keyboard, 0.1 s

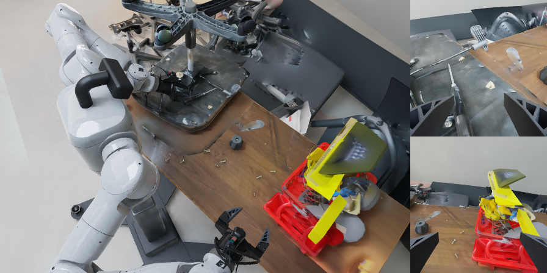R 142 884 265, 60 29 74, 78 -2 -63, 90. L -75 1041 901, 80 56 21, 27 -2 -96, 66. Camera 1216, 0 84 54, 100 0 0

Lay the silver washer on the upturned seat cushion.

R> x1 L> a18 r3 w19 e1 x3
